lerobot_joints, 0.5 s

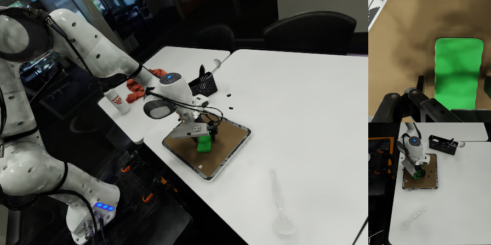R joints 3 32 -14 -136 32 165 -75, 462 -136 36, 0 0 -100, -56 83 -1, 80. Camera 218 -623 642, 29 71 -64, 65 -64 -41
{"j1.pos": 2.7, "j2.pos": 31.8, "j3.pos": -13.9, "j4.pos": -135.8, "j5.pos": 32.4, "j6.pos": 165.2, "j7.pos": -74.7, "grip.pos": 91}

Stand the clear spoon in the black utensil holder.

{"j1.pos": -13.2, "j2.pos": 18.2, "j3.pos": -14.7, "j4.pos": -139.4, "j5.pos": 36.5, "j6.pos": 157.0, "j7.pos": -96.6, "grip.pos": 80}
